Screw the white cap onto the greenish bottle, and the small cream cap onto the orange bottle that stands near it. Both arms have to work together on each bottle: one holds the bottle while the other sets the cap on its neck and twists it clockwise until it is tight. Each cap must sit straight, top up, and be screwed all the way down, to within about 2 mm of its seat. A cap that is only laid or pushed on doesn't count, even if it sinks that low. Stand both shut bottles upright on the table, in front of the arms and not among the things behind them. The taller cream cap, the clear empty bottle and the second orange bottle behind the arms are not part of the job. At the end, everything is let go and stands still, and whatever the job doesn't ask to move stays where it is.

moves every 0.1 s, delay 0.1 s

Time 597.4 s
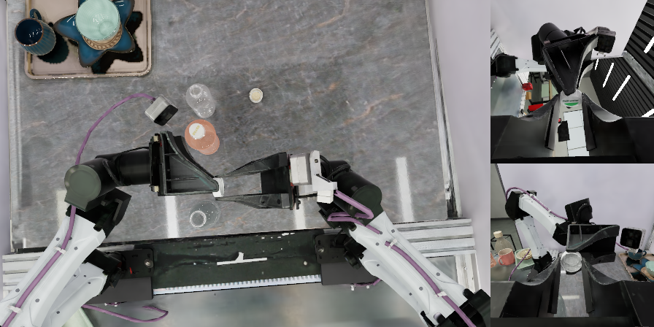C587 R487641248406467492491502600030 L487643250598483508483401501030

L500500499500500500470
L500500499500500500470
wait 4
R500500500500500500540
R500500500500500500540
R500500500500500500540
R500500500500500500521
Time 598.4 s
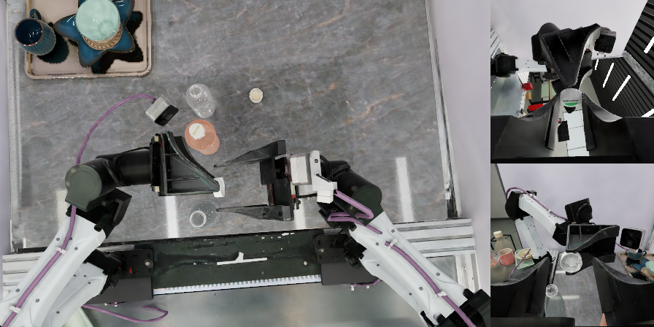C587 R487641248406467492491502600069 L488643250598483508483401501030

R500500500500500500516
R500500500500500500510
hold
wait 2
L496500500500500502490
L492500500499499503490
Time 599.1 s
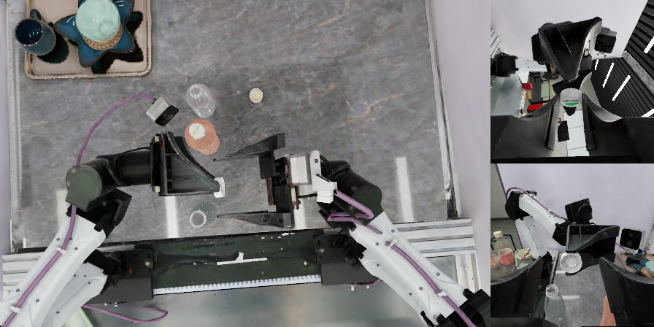C587 R487641248406467492491502600085 L488643250598484508483401502030

L482503499495496509490
R501501500 L474505496492495515490
R506502500 L474509493489493520490
R511504500 L479514490487494523490
R516506500 L487526488483494525490
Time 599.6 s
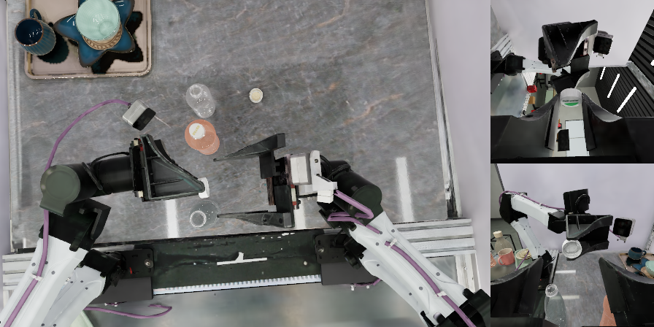C587 R487642249406467493492502600085 L480640248598496518496400503030

R520506497 L490535491479493526490
R517509491502496498500 L490539491478491527490
R512513486503494496500 L489536490480490527490
R504521483504493493500 L488532486481491527490
R500528483504492491500 L488528484483491526490
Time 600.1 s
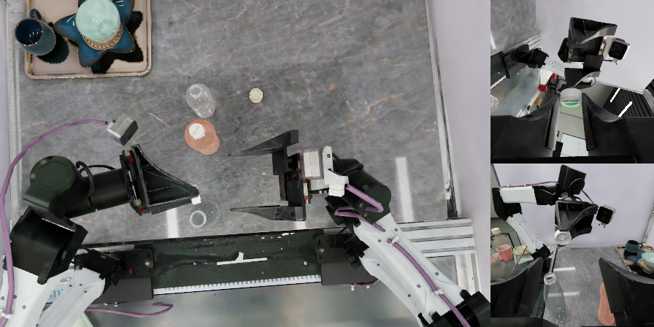C587 R492647249405470493491504600085 L477648246592528527522405524030

R497533484504493489500 L487527484483491526490
R496537485504493488500 L487528485483490526490
R494539484504492487500 L487528487482490526490
R494540484504492487500 L487529488482489526490
R494540485504492487500 L486528489481489526490
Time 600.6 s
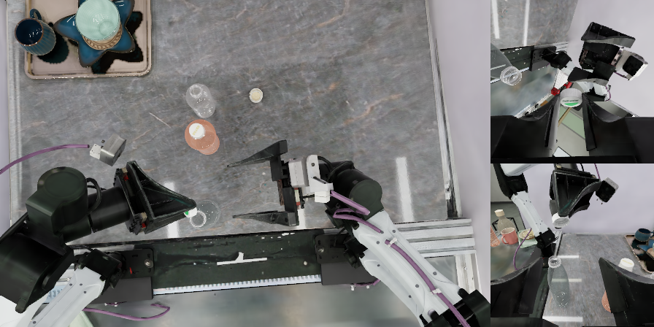C587 R491659245403482486486502599085 L473653241577557530544420540030

R494542485503492487500 L485527489481488526490
R494542485503492486500 L485525489481487525490
R495544485503492486500 L485525488482486525490
R495545485503492486500 L484524487482486526490
R495542486502492487500 L484522488483486525490
